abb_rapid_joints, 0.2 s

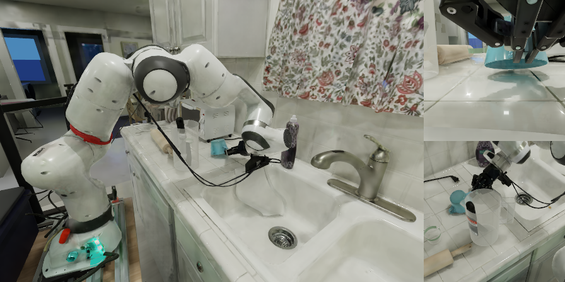R joints -29 35 25 -102 45 104 -130, 583 132 243, -19 86 -48, 98 20 -3, 10. Camera 123 -612 658, 41 83 -38, 89 -45 0
MoveAbsJ [-29.2,35.1,25.0,-102.0,44.9,104.3,-130.1], vmax, fine, tool0;
g_MoveTo 10.4;

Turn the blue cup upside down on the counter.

MoveAbsJ [-27.9,33.7,24.4,-104.3,43.5,108.9,-131.6], vmax, fine, tool0;
g_MoveTo 0.0;
